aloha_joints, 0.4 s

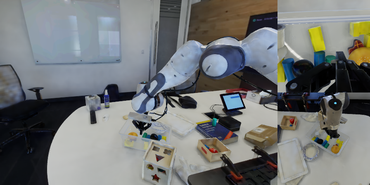R joints 43 58 -15 -88 21 145 53, 598 349 97, 1 2 -100, 59 80 2, 0. Camera -149 614 669, 89 -29 -34, -30 -95 2
[0.753, 1.009, -0.257, -1.537, 0.369, 2.528, 0.926, 0.00]

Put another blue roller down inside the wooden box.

[0.756, 1.049, -0.267, -1.494, 0.341, 2.511, 0.947, 0.00]
